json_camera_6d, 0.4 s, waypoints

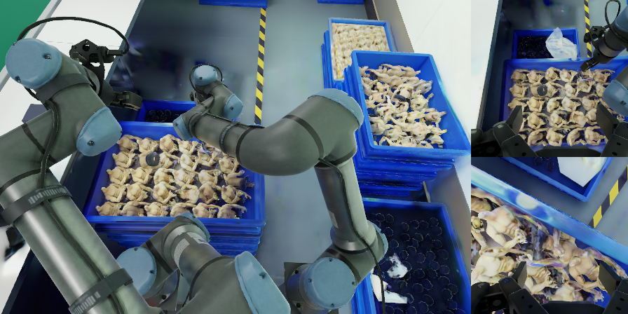R -103 -104 1174, -2 52 86, 91 -35 23, 87. L -303 -134 741, 3 3 100, 100 4 -3, 88. Camera 1600, 0 -50 -87
{"right": {"position": [-0.103, -0.104, 1.174], "rotation": [-0.421, -0.780, 0.462, 0.907, -0.353, 0.231], "gripper": 0.087}, "left": {"position": [-0.303, -0.134, 0.741], "rotation": [0.044, -0.999, 0.029, 0.999, 0.043, -0.030], "gripper": 0.088}}

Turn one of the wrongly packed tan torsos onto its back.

{"right": {"position": [-0.107, -0.087, 1.204], "rotation": [-0.221, -0.843, 0.490, 0.975, -0.196, 0.103], "gripper": 0.038}, "left": {"position": [-0.303, -0.134, 0.741], "rotation": [0.044, -0.999, 0.029, 0.999, 0.043, -0.030], "gripper": 0.088}}
